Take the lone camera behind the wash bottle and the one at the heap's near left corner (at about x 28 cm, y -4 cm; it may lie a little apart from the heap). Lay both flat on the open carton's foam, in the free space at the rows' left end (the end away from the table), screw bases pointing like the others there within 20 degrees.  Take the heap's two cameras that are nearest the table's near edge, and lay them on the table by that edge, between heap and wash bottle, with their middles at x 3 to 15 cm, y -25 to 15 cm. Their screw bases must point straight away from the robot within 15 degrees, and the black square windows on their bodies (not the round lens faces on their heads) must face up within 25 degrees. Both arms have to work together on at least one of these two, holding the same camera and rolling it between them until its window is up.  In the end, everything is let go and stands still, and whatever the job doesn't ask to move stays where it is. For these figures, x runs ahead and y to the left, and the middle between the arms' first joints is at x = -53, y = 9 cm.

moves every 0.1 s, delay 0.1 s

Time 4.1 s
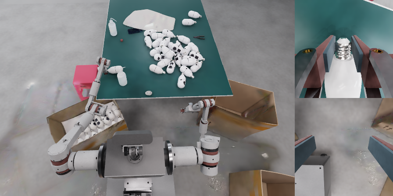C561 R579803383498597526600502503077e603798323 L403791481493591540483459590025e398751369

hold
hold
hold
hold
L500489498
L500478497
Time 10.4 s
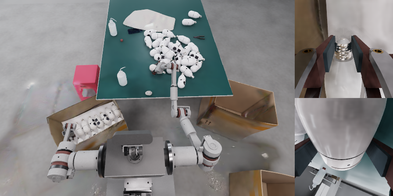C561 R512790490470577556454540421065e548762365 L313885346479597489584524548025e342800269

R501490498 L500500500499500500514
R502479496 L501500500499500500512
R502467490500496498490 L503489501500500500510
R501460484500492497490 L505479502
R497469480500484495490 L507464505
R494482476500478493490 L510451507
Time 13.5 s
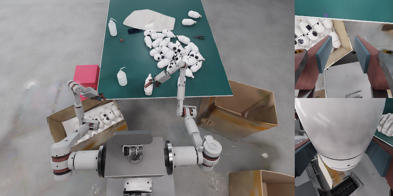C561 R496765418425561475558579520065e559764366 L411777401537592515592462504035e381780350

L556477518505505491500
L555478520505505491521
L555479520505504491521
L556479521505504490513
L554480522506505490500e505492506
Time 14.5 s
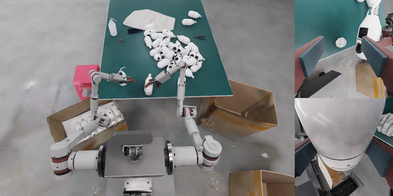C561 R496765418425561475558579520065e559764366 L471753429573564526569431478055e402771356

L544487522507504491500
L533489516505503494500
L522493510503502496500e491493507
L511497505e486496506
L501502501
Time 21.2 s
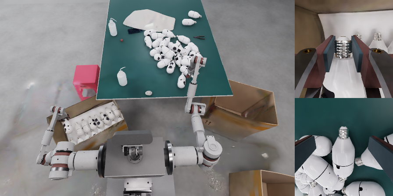C561 R595772458528591531429541443077e573759371 L307850383484598511588509547024e320783289

L492524498501498505490
L498511503
L502502504
L503498506
L503498506
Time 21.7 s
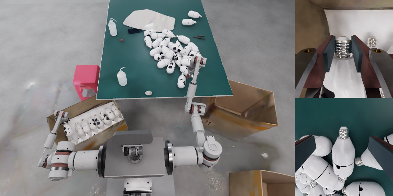C561 R595772458528591531429541443077e573759371 L302860380477597510585515550024e322786285

L503499506
L503499506
L501499504
L501499502
hold
hold
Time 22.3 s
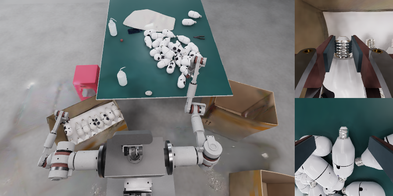C561 R595772458528591531429541443077e573759370 L303860381477597511586515550024e322785286

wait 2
R503509502501500500471 L495510503
R507518504501500500471 L489520506
R509528506500501501478 L487531506500500499490
R511533508500501501495 L487539507
R509527506 L493536503
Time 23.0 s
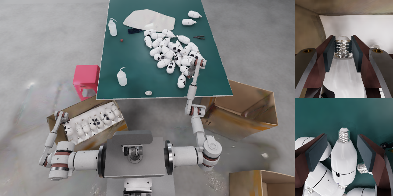C561 R597780461527591532429542444048e574763368 L299870384478597512586513550024e323786287

R506519505 L499530500
R504514503 L500521500
R503512502 L500515500
R502507502500500500460 L501513500
R500502500500500500460 L501513500
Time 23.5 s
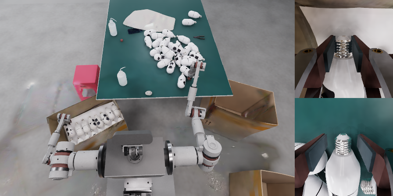C561 R600789463527591532428541444042e575766366 L297883385478597511586513550024e326789290

R500500500500500500464 L500507500
R500500500500500500477
R500500500500500500477
R500500500500500500476
R499489499 L500500500500500500514
R498477498 L501500500500500500512
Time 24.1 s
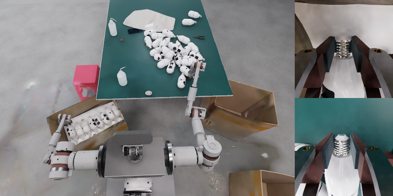C561 R600790463527591532428541444025e575765367 L298885385478597511586513550025e327789290

R490465496498497501490 L503489498500500500511
R482456494498495502490 L505479497
R469464493496489504490 L508463497
R456476492494484506490 L510452494
R452484491494479506490 L513444496502502498500
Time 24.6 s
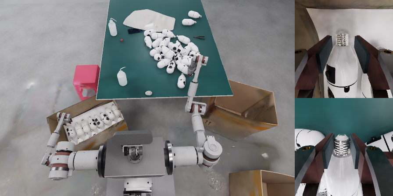C561 R590773459519594528435534432025e573757372 L301873384478597511586513550035e324787288

R451489490494474505490 L516440498503504496500
R454493489495471504490 L517439501503506494500
R456494490497469503490 L517441503504507492500e493493499
R459497491499468502490 L521443507504507491500e498497504
R461499491500467502490 L528445507504507489500
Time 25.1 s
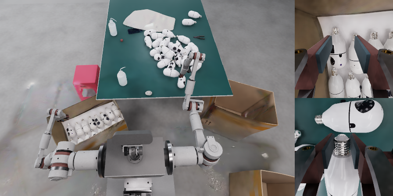C561 R564769452497597523478522405025e568753373 L310842383491598517591501541035e318782284

R463501491501467501490 L534447510504507488500
R465501491503468501490e490505497 L535449512503506488500
R467503491504468501490e490508496 L540453515502506487500
R466503492505468501490 L545456516502506486500e510500534
R475503493504476500490 L547461516501505485500e515504536
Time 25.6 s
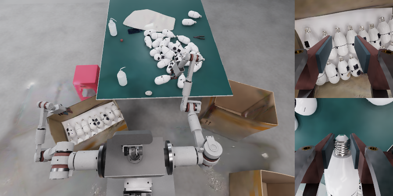C561 R545768447480596521539528412025e564755372 L330815389517596522593477529035e317779295

R483503495503483500490 L550463518501505484500
R492501498502491500490 L552466519501506484500
L553470518500505485500
L555473518499504485500
L556474519500505484500e529505535
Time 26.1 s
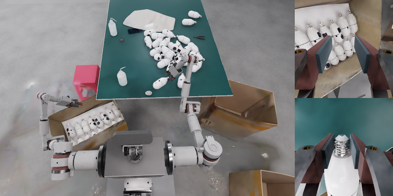C561 R538769445476595520557531424025e563757371 L358797399547586520584450520035e325779313

L557476517501505485500e533510530
L560477517502504485500
L559480514503503486500
Re494500499 L559482512505503487500
Re494500499 L560484511507503488500
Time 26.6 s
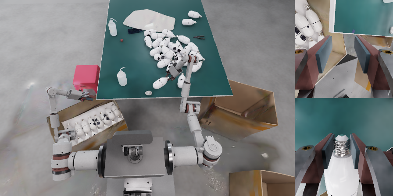C561 R539769445476595520557531424025e563757371 L389786408570569518568428511035e341784326

L561485509507502489500e544519506
L562485507509501490500e548520503
L564486507510501490500
L563488505511501491500
L562489503511500492500
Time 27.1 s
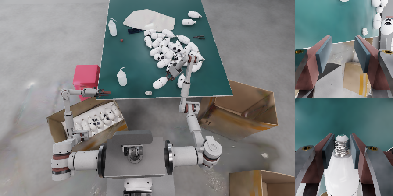C561 R538769445476595520557531424025e562757371 L422777415582551527554416495035e363794327

L563490502512500492540
L564490502513499493540e557517481
L563492500514498494531e557516476
L565491499515498493512
L564494497514497495500
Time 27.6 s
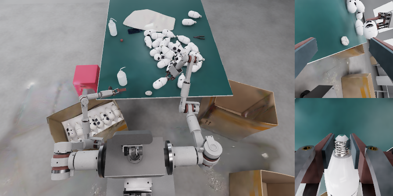C561 R538769445476595520557531424025e562757371 L455772418586531541544414473076e389802318

L565493498515496495500
L564493497516496495500e523508468
Re494500499 L564496495515496496500e514507470
Re494500499 L560498494515497498500
L556499494514496497500
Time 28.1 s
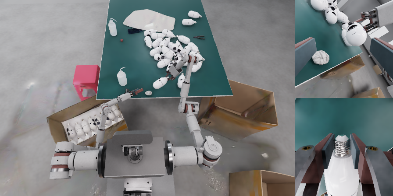C561 R539769445476595520557531424025e561756371 L489767419583510555542424451077e407807303

L542497496510497497500e507502488
L528500496505498499500e492503500
L513500498503499500500
L504500499
hold
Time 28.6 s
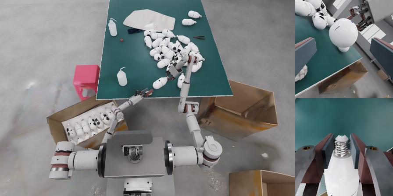C561 R538769445476595520557531424025e561756371 L505766419580500560543430443077e412807298

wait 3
L508500506
L516499513
L525498519e500493528
L532499523e500491534
L528500518
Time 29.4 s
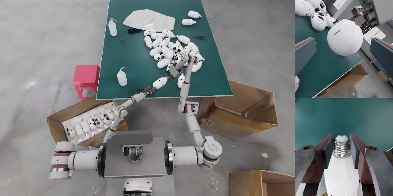C561 R538769445476595520557531424025e560756371 L513767426580500560542429444077e413805305

L522499514
L515499511e495494520
L511500507e488496520
L506501503501500501460
L502501501500500501460
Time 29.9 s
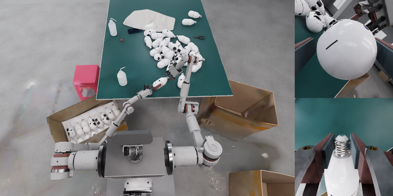C561 R538769445476595520557531424025e560756371 L522767432580500560543430443073e413801315

L500500500500500500460e491500507
L500500500500500500460e490500507
L501501499500501500460
L500499500500500500460
hold
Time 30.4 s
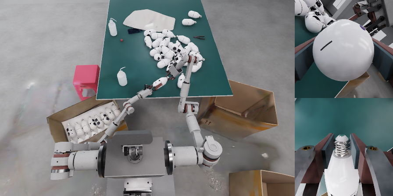C561 R539769446476595521557531424025e561756371 L522766432580500560543430443065e411801317

hold
hold
hold
R500500500500500500507 L500501500501500500490
L500500500502500501490
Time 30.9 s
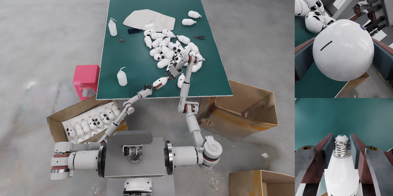C561 R539769446476595521557531424025e560756371 L522766432580500560543430443065e410801318

R500501500500501498500 L500500500506500505490
R500501500500501497500 L500499500512500508490e481498515
R500500500501501496500 L500500500520500513490e473496521
R501500500501501493500 L501501499526500518490
R501501500501501492500 L501501499527500520490
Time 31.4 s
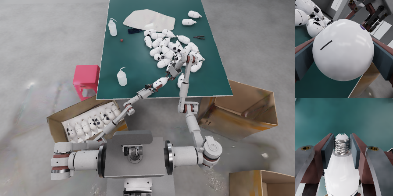C561 R539769445481596522557529423025e560757371 L522767432580500560553452430065e403800323

R501501501501502493500 L500501499528501520490
R501500501501502493500 L500500499529501520490
R501500501502501492500 L500500500529500520490
R501500501502501492500 L500500500529500520490
R501500500501502492500 L500500499528500520490
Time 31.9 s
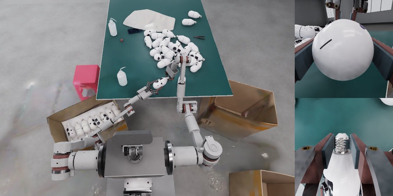C561 R539769446494597525558523422025e558756370 L522767433580501560559516421065e394797331

R501501500501502493500e490500498 L500500499527500519490
R501501501501501493500e490501498 L500499500526501518490
R499500501501501495500 L500500500520501514490
R499500500501501497500 L500501500514500509490e498499502
L500500499507500505490e501501498
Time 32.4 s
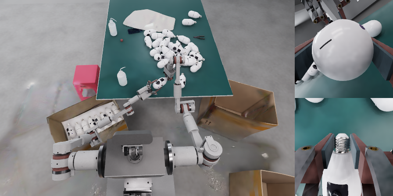C561 R539769446506596527559518422025e554756370 L522767433580501560545565439065e388793337

hold
hold
hold
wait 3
R501500500500500500490
hold
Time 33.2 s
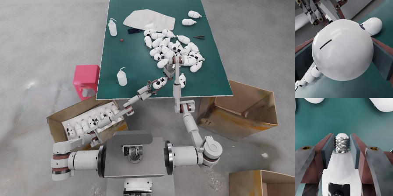C561 R539769446507596527559518422025e554756370 L522767433580501560543569442065e388793336

L500500500500500500514
L500500500500500500514
L490500493500500500513
L480501487500500500505
R507501506500497499490 L470502479e474513479
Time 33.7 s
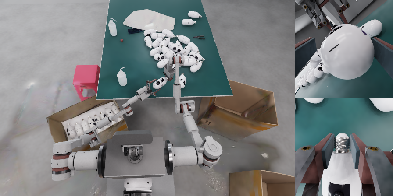C561 R539769446507596527559518421025e554756370 L519765431580500560543570443077e385794335

R514502511499494499490 L463503473e468515473
R512503509498485498490 L469504477
R507505508498476497490 L478504484
R508507508498470496490e511500501 L489502491
R507509508498466496490e512500501 L498501497
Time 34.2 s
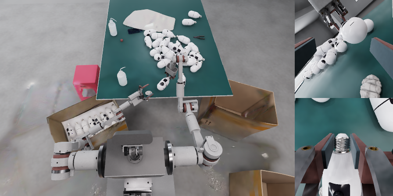C561 R543772450503597526581513442025e560756371 L505766420580500560543570443077e373799326

R505510508498466496490
R507510507499467496490
R506519506499474497490 Le504503495
R505528505500481498490 Le504504494
R503528502500490499490
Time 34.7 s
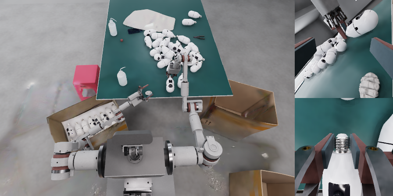C561 R546779455495597524600506497025e567757372 L505767419580500560543570443077e372799324

R502526499499497499490e496515491
R501519499e493512493
R499514499
R499507500
R500502500
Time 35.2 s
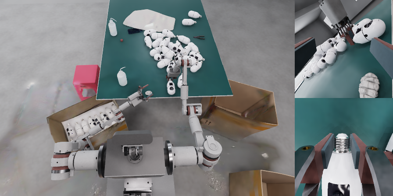C561 R547789455494597524600505504025e568763369 L505767419580500560543570443077e373800324

hold
hold
R500501499500500500522
R500500499500500500522
R500490498500500500517
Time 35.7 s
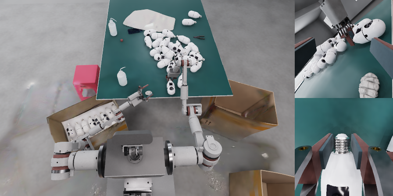C561 R547789455494597523600505504035e568763369 L505767419580500560543570443077e373800324

R501481496
R503469494
R504460493501501500500
R515464501503504500534e499486507
R525472507505506500534e503490505
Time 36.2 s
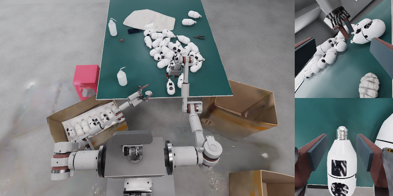C561 R549777452495597523600505502050e568758371 L505767419580500560543570443077e373800324

R535485515507509500523
R547495523508512500507
R547501521508512500500
R543505518507511500500
R532506513505508500500
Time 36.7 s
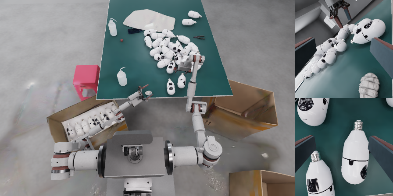C561 R569771462500593537599506484077e575757372 L505767419580500560543570443077e373800324

R522505509504505500500
R511503504502503500500
R503501500
hold
hold
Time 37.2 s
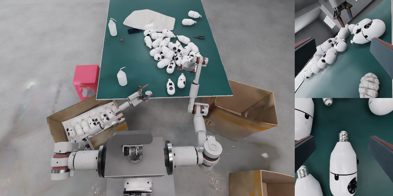C561 R577773466503591541597507477077e578760370 L505767419580500560543570443077e373800324

R499509502499500500471
R499519505499499500471
R500528508499499501479
R500533510
R500527508
